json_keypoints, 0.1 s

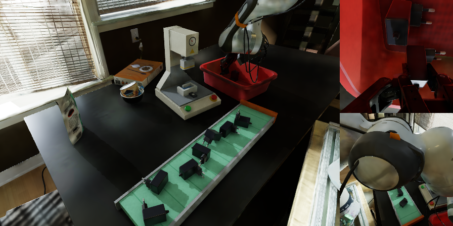R 589 -523 79, 38 -30 -88, 34 92 -17, 28. Camera 191 502 535, 51 -63 -59, -80 -60 -4
{"arm": {"points": [543.5, -487.4, 183.7, 580.7, -545.5, 82.6, 597.2, -501.1, 74.5]}}

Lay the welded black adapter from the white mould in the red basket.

{"arm": {"points": [546.4, -501.8, 163.6, 589.6, -547.3, 60.8, 596.2, -528.3, 57.3]}}
